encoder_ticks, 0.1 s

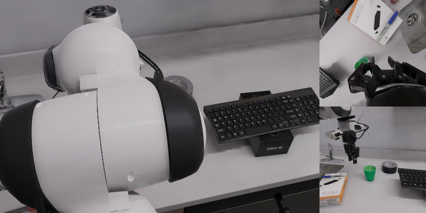R joints -15 -7 9 -135 1 131 32, 492 -52 124, 3 -1 -100, 62 78 1, 50. Camera -194 11 874, 66 -19 -72, -27 -96 1
1872,1968,2155,508,2060,3539,2408,50

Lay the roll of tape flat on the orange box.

1857,2051,2127,594,2052,3515,2245,50
